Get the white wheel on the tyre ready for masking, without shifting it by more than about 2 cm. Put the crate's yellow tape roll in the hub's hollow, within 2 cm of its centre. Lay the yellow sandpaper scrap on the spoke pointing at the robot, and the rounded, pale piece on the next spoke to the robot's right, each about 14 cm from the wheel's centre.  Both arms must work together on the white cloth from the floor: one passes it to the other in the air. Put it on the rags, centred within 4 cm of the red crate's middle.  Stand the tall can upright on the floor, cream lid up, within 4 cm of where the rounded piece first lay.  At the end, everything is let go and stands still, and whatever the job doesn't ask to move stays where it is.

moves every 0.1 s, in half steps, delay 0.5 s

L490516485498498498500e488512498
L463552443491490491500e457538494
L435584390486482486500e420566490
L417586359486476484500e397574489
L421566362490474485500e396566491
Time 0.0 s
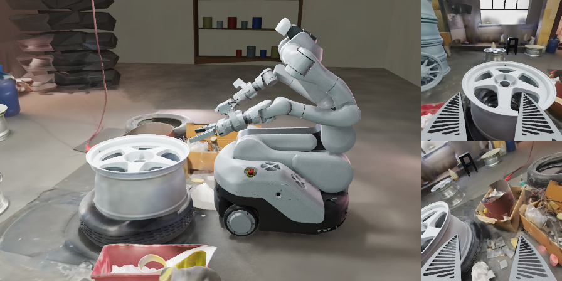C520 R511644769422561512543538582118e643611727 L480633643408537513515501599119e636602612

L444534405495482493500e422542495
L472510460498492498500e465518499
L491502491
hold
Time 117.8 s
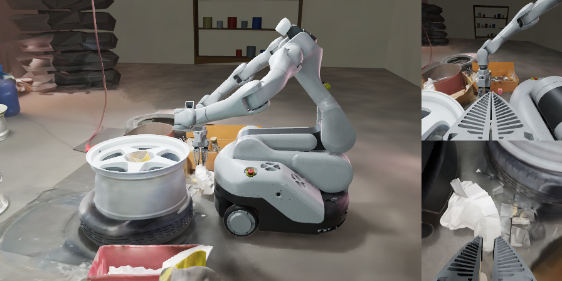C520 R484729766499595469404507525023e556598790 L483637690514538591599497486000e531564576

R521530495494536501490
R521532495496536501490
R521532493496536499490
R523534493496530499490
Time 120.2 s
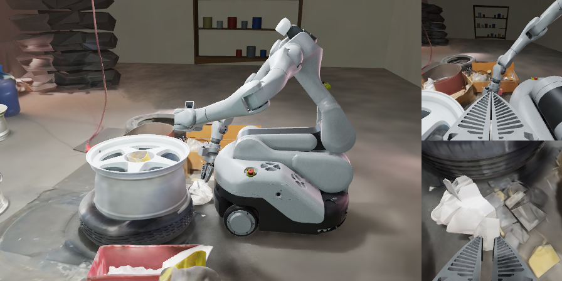C520 R489751760474592470438508578023e571611785 L483637690514538591599497486000e531564576

R510512499
R510514499
R510514499
R510514499
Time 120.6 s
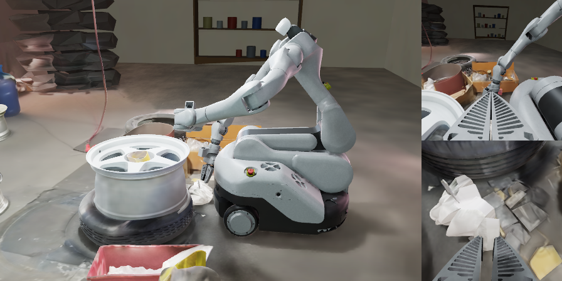C520 R489752760474592469438508578023e570612783 L483637690514538591599497486000e531564576

R510514499
R510512499
R510510499500498498540
R510508499500498498540
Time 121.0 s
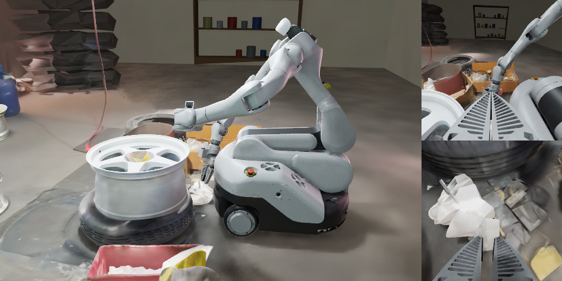C520 R489754760474592469438508578022e570612782 L483637690514538591599497486000e531564576

R508504499500498500540
R506502497500498500529
R506504499500498500519
R504502499500500500508
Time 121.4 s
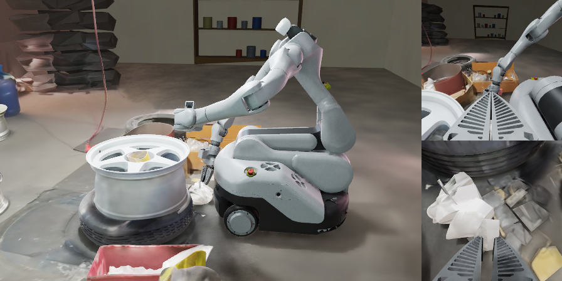C520 R489755760474592469438509578035e570613780 L483637690514538591599497486000e531564576

R504502499
hold
hold
hold
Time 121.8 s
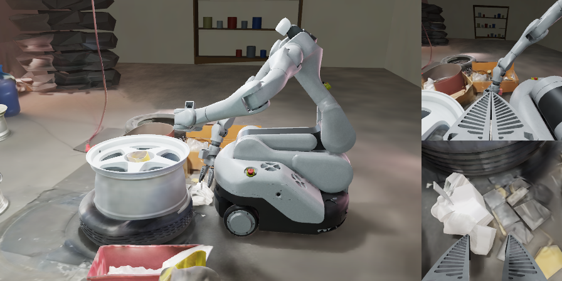C520 R490755760474592469438509578083e570613780 L483637690514538591599497486000e531564576

hold
hold
hold
hold
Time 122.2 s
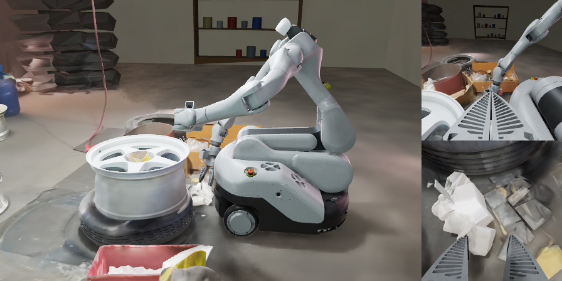C520 R490756760475592469438509578084e570613780 L483637690514538591599497486000e531564576

hold
hold
hold
hold
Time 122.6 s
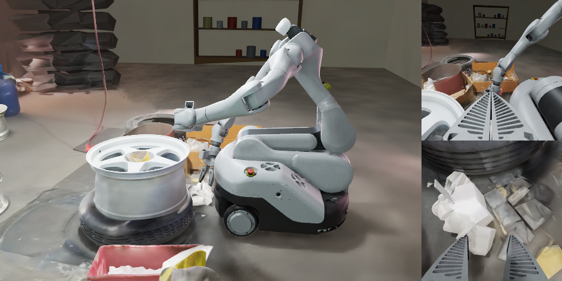C520 R490756760475592469438509578084e570613780 L483637690514538591599497486000e531564576

L503496504502492486514
L507492507502484473509
L511498506501480467514
L513500504501480465508
L513500504501482465514
L513498506501482465511
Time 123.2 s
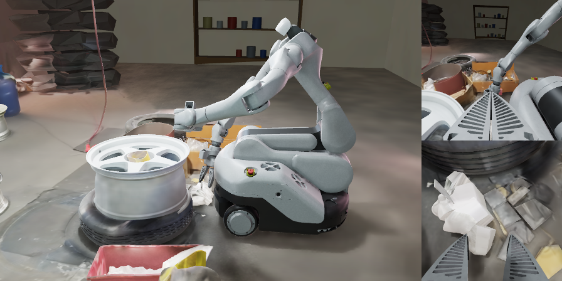C520 R490756760475592469438509578084e570613780 L483635691513536592599491489005e532563575

L513498506501480465515
L515500504501480465510
L515500504501482467514
L513500506501482467511
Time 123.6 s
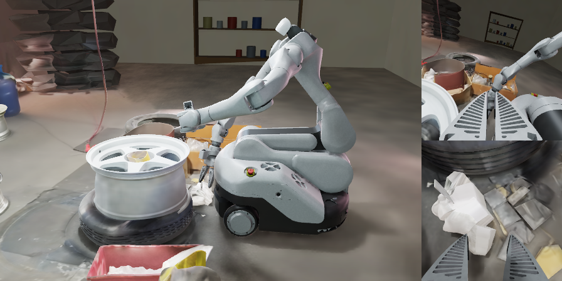C520 R490756760475592469438509578084e570613780 L484634692509532594596471501019e534562573

L513500506501482465515
L515500506503482465511
L515498506503480465514
L515500506501480465510
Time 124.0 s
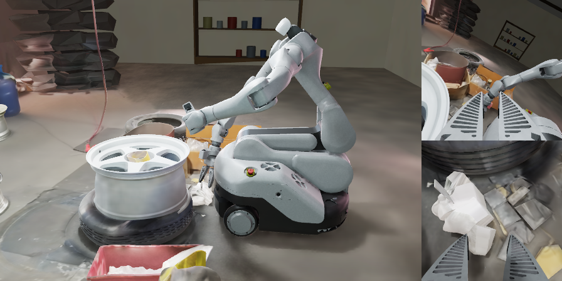C520 R490756760475592469438509578084e570613780 L486631695501528596583447515038e537560571

L517500504501482467514
L515498506501482467511
L515498506501482465515
L515498506501482465511
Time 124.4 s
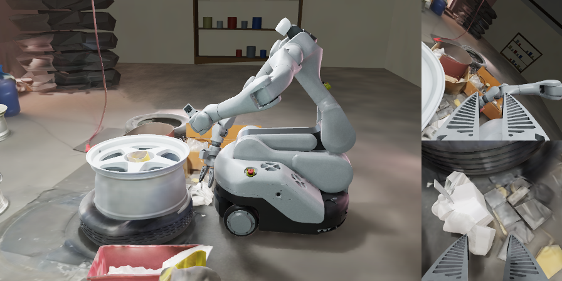C520 R490756760475592469438509578084e570613780 L487629697494526596565428524055e540558570

L515498506501482467514
L515496506503482467510
L513496506503482467515
L523506505501480465511
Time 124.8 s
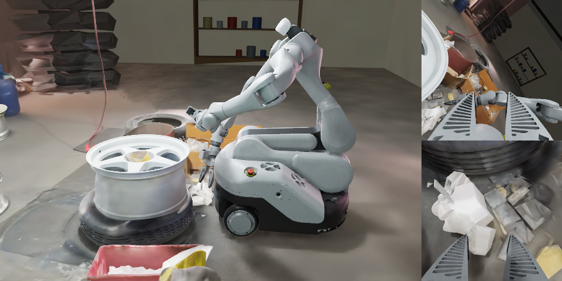C520 R490756760475592469438509578084e570613780 L489628698487527595542414530073e543555568

L543526506500480456515e549520491
L550532507501478449510e545516491
L550530507502478447514
L543530506503478451511
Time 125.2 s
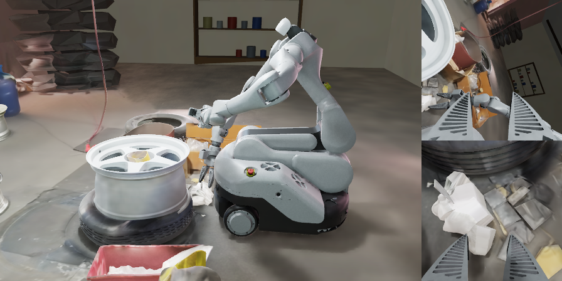C520 R490756760475592469438509578084e570613780 L487622700481527594524408531088e546554567

L531520506502480461515
L525516506501482464510
L521516503500490476506
L512512500499498492500e510510497
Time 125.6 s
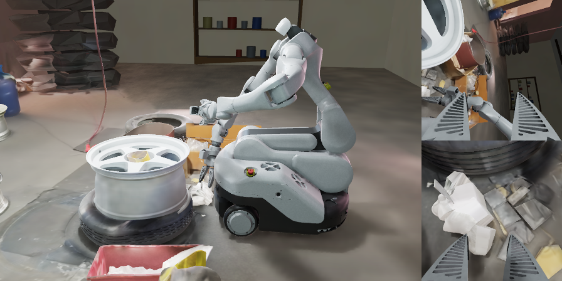C520 R490756760475592469438509578084e570613780 L489621702475531592495405531105e553556566

L504504499e506510497
hold
hold
R501502496507488505500
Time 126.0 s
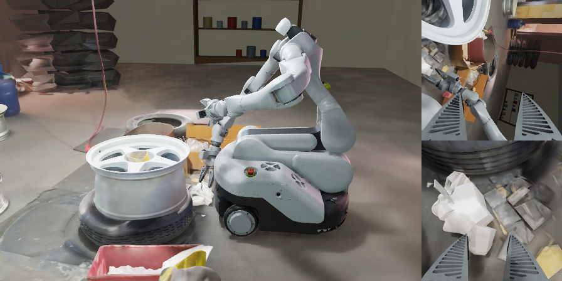C520 R490756760475592469438509578084e570613780 L493623703472535589470408527118e557556565

R501502494514476510500
R503502490516470512500
R497498490516472512500
R493496491509482509500
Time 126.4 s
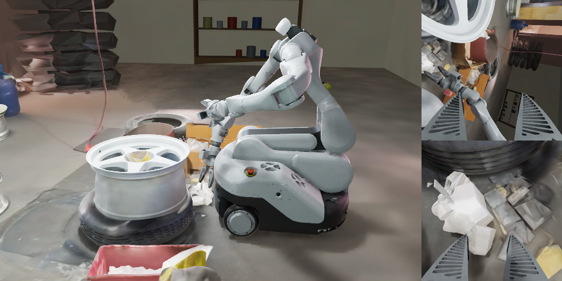C520 R490756760475592469438509578084e570613780 L493623703471536589470409527118e557557565

R493498493507486507500
R497502494509482509500
R495500493505486505500
R495500493503492504500
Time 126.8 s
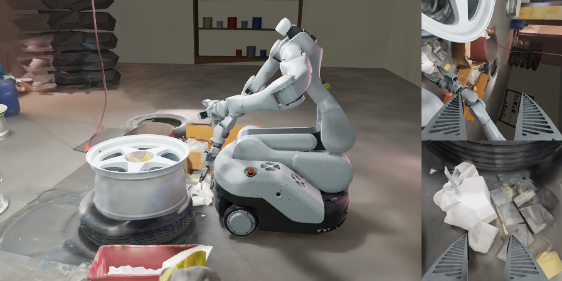C520 R492757759473593475424496565084e571613782 L493623703472536589470409527118e557557565

R495502493503492504500
R497502492503492504500
R497502492
R497504494
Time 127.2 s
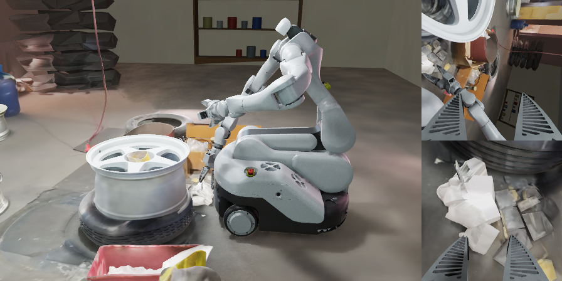C520 R492758759472593477420490559084e572612783 L493623703472536589470409527118e557557565

R497504494
R499504494
R501506494
R501506494
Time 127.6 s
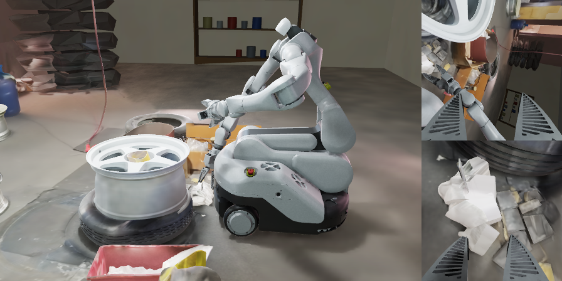C520 R491758759471593478418488556084e572613782 L493623703472536589470409527118e557557565

R503504493
R503502493
R503502493
R503502493
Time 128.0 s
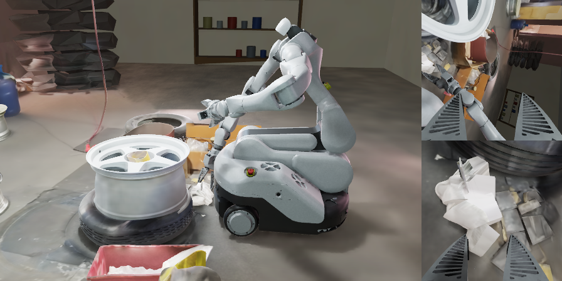C520 R490759759471593478418487556084e571613781 L493623703472536589470409527118e557557565

R503500493
R501500496
hold
hold
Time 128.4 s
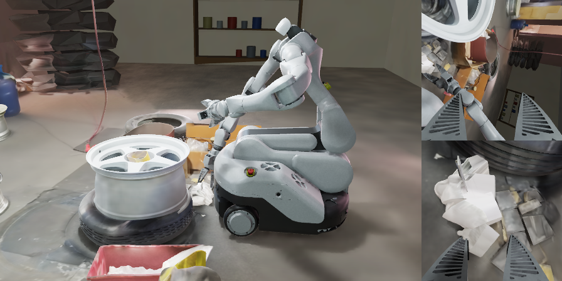C520 R490760759471593478418487556084e571613780 L493623703472536589470409528118e557557565

hold
hold
hold
hold
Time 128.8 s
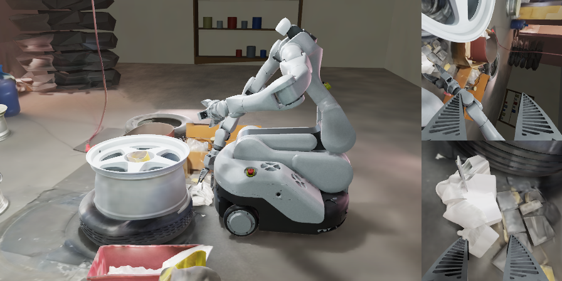C520 R490760758471593478417487555084e571614780 L493623703472536589470409528118e557557565

R500500500500500500492
R500500500500500500492
R500500500500500500484
R500500500500500500484
R500500500500500500484
R500500500500500500484
R500500500500500500484
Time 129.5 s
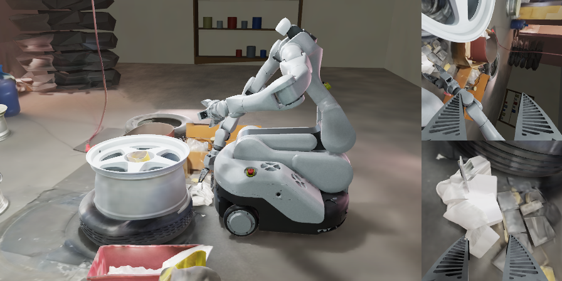C520 R491760758471593477417488555076e571614780 L493623703472536589470409528118e557557565

R500500500500500500484
R500500500500500500484
R500500500500500500484
R500500500500500500484
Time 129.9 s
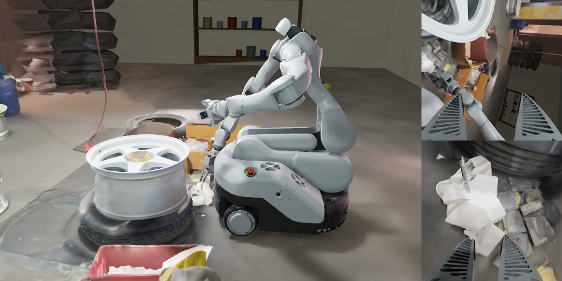C520 R491760758471593477417488555045e571614780 L493623703472536589470409528118e557557565

R500500500500500500486
R500500500500500500489
R500500500500500500492
R500500500500500500493
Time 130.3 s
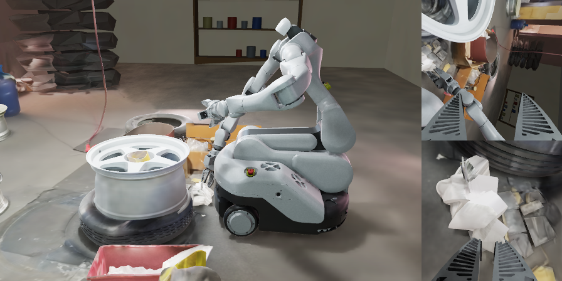C520 R491760758471593477417488555019e571614780 L493623703472536589470409528118e557557565

R500500500500500500495
R500500500500500500495
hold
hold
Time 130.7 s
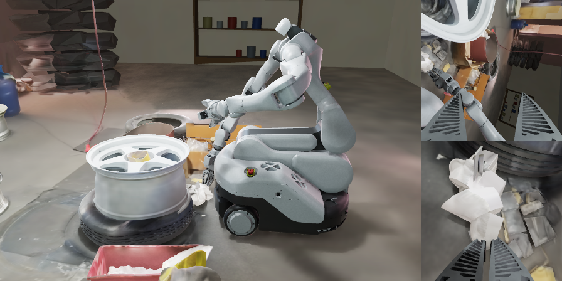C520 R491760758471593477417488555010e571614780 L493623703472536589470409528118e557557565

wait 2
R500500500500500500540
R500500500500500500540
R500500500500500500540
R500500500500500500540
R500500500500500500540
R500500500500500500523
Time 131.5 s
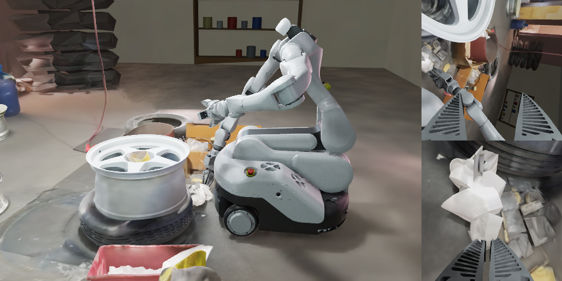C520 R491760758471593477417488555032e571614780 L493623703472536589470409528118e557557565

R500500500500500500508
hold
hold
hold
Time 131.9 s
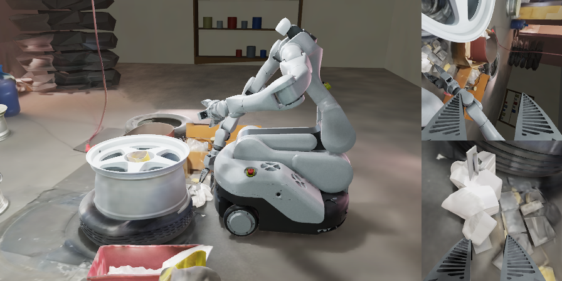C520 R491760758471593477417488555084e571614780 L493623703472536589470409528118e557557565

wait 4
R508500497499510494500
R513498492501520490500
R511498494501520490500
R511500494501518490500
R509500493501518490500
R508500487501518490500
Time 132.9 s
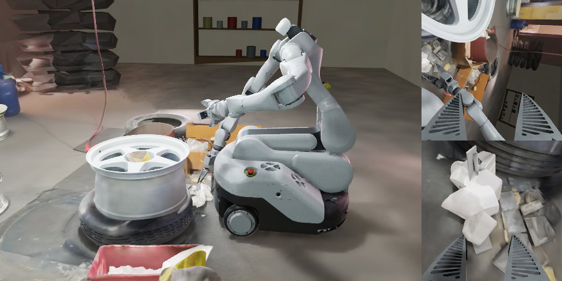C520 R491760758472593478418489557091e571614780 L493623703472536589470409528118e557557565

R504500487501514492500
R500500486501512494500
R496498488501510496500
R495498491501508496500
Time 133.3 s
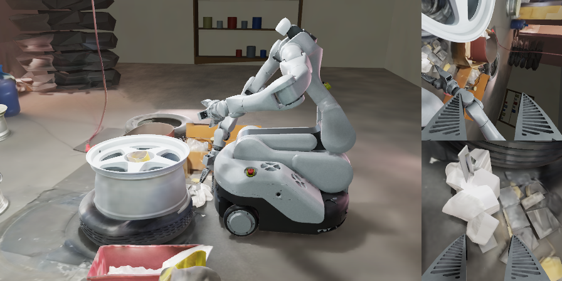C520 R494759756477596482427495568091e570614779 L493623703472536589470409528118e557557565

R495498493501508496500
R493498497500506498500
R496500499500506498500
R495500497502508498500
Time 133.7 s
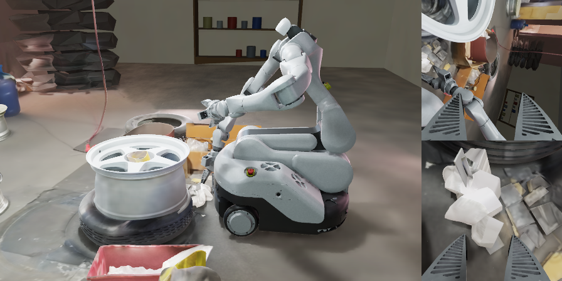C520 R495760753480597484432497573091e568614777 L493623703472536589470409528118e557557565

R495498493502508498500
R497500492499508496500
R497500494499508496500
R497498494502506498500
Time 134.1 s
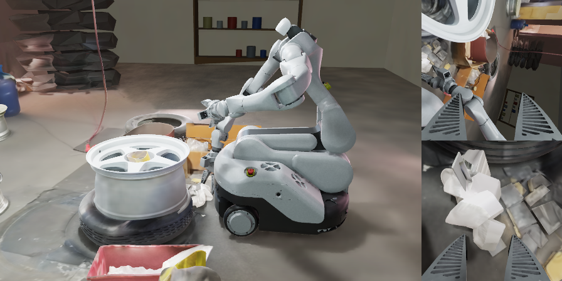C520 R494760752481597485434498575091e567615775 L493623703472536589470409528118e557557565

R495500497502506498500
R497502494500506498500
R497500496
R498500498
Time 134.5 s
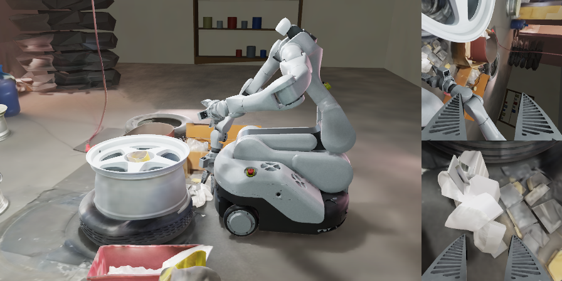C520 R494760751482597487438499578091e566615772 L493623703472536589470409528118e557557565

R498502502
R500502500
hold
hold
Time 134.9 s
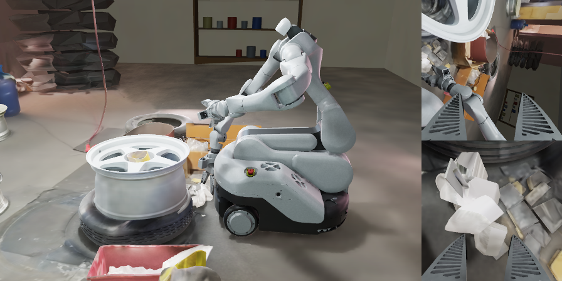C520 R494760750482598488440499580091e565616771 L493623703472536589470409528118e557557565

hold
hold
hold
hold
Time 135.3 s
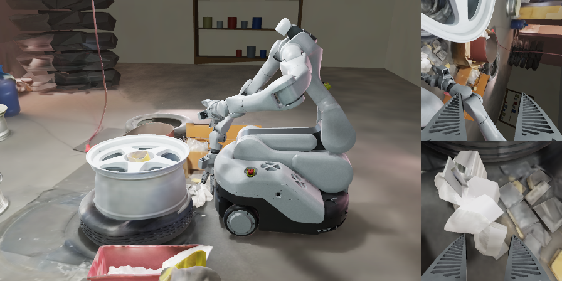C520 R494761750483598488440499580091e565616770 L493623703472536589470409528118e557557565

hold
R500500500500500498494
R500500500500500498494
R498500500500500500488
R500500502500500500488
R500500502500500500488
R500500500500500500488
R500500500500500500488
R500500500500500500488
R500500500500500500488
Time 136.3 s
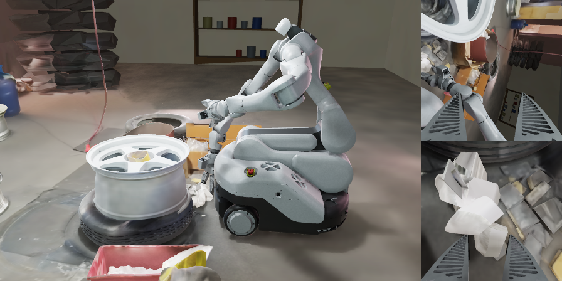C520 R494761750483598488440500580073e564616770 L493623703472536589470409528118e557557565

R500500500500500500488
R500500500500500500488
R500500500500500500488
R500500500500500500488
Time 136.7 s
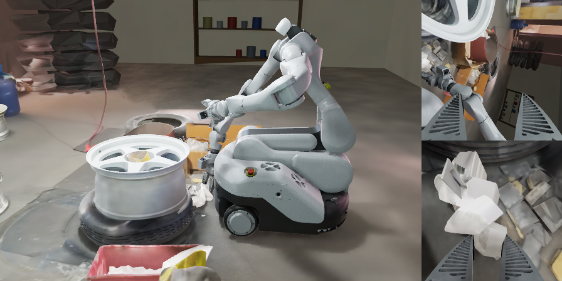C520 R494761750483598488440500580053e564616770 L493623703472536589470409528118e557557565

R500500500500500500488
R500500500500500500488
R500500500500500500494
R500500500500500500494
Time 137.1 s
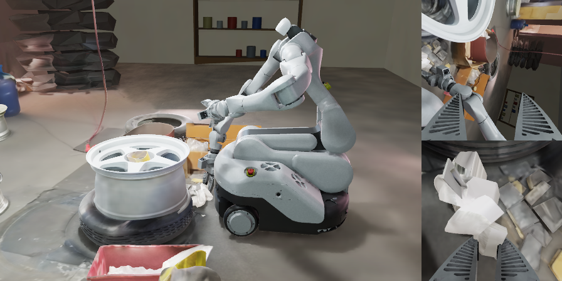C520 R494761750483598488440500580036e564616770 L493623703472536589470409528118e557557565

R500500500500500500494
R500500500500500500504
hold
hold
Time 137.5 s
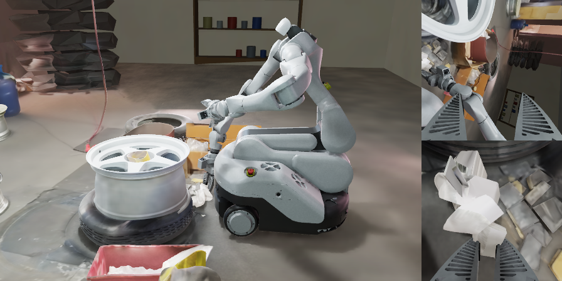C520 R494761750483598488440500580034e564616770 L493623703472536589470409528118e557557565

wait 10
R507480517498498500500
R515462534496496503500
R520450554496496501500
R520446556496496499500
R517430548493494495500
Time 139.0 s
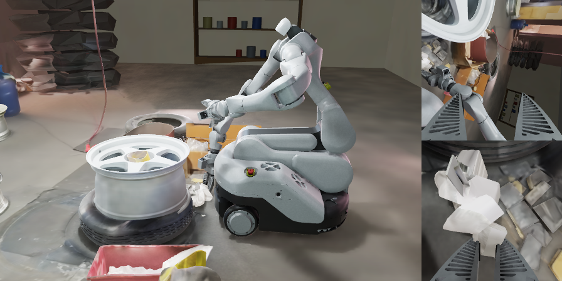C520 R494761750483598488440500580034e565615772 L493623703472536589470409528118e557557565

R510416541491494493500
R505402536491492491500
R507392531488490490500
R502386526488490488500
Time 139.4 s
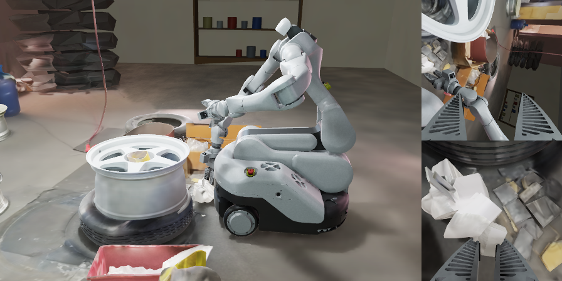C520 R498750757484597482437504578034e569609785 L493623703472536589470409528118e557557565

R498384527490492489500
R493384519493492491500
R494386515495490491500
R491386507495490491500
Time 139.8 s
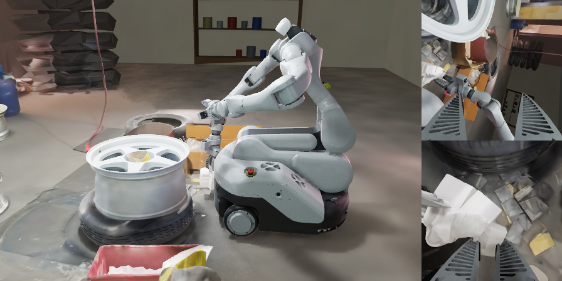C520 R500730761492596472433516572034e570598797 L493623703472536589470409528118e557557565

R488384502497492492500
R488384500497492492500
R487384496497490492500
R485384496497490492500
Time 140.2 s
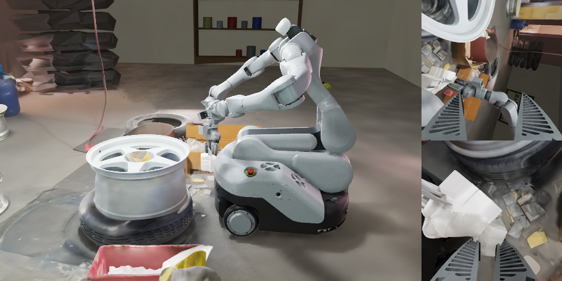C520 R501710762501594465430526567034e568588804 L493623703472536589470409528118e557557565

R485384494497492494500
R486388486499494494500
R489390479499494494500
R491398463499494496500
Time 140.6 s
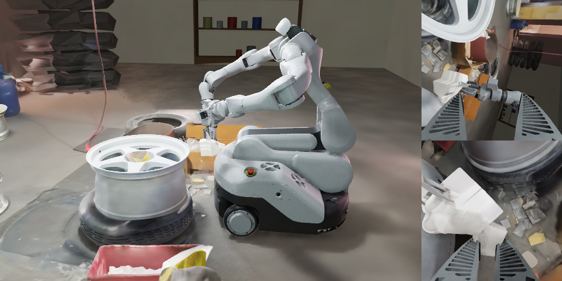C520 R500684760511592462428534560034e563578807 L493623703472536589470409528118e557557565

R491406453500494498500
R496416434e460448492
R498420419e458450486
R490420419
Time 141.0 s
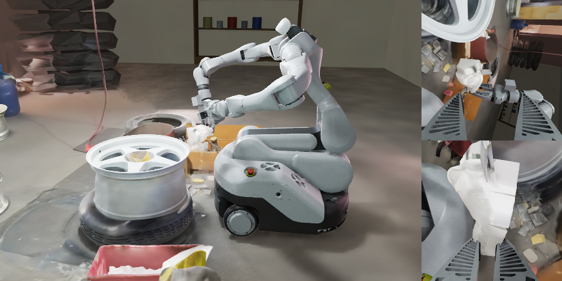C520 R499664757518590460427539556033e558571807 L493623703472536589470409528118e557557565

R497426413
R505462449
R495484491
R499498504
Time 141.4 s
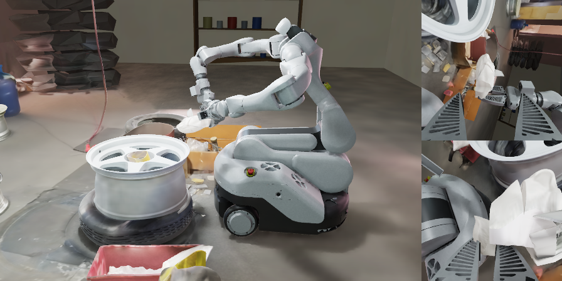C520 R498645742520589460426541554033e549562805 L493623703472536589470409528118e557557565

R501502504
hold
hold
hold
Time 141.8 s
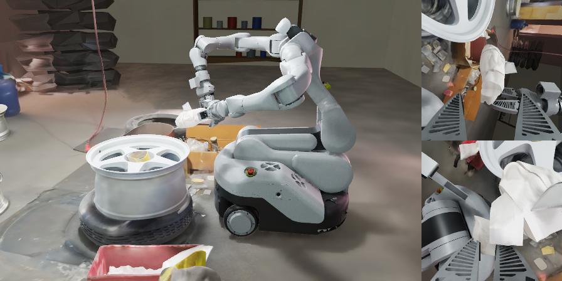C520 R498638733519590460426540554033e544558802 L493623703472536589470409528118e557557565

hold
hold
hold
hold
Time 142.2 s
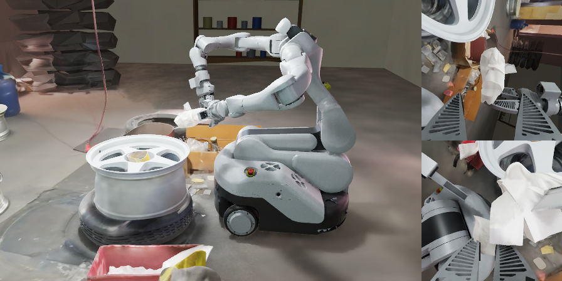C520 R499638733520590460426540554033e544557802 L493623703472536589470409528118e557557565

hold
hold
hold
hold
